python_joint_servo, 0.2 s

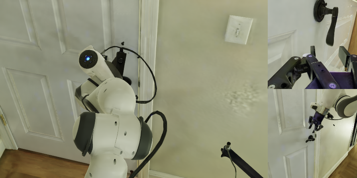R joints -21 35 33 -101 -54 156 -42, 764 131 204, 53 1 -85, -85 0 -53, 48. Camera -355 -215 1538, 62 12 -77, 19 -98 0
arm.servo_j([-0.359, 0.604, 0.582, -1.759, -0.938, 2.725, -0.734])
arm.gripper.move(0.048)

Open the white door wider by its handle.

arm.servo_j([-0.372, 0.560, 0.586, -1.818, -0.914, 2.697, -0.705])
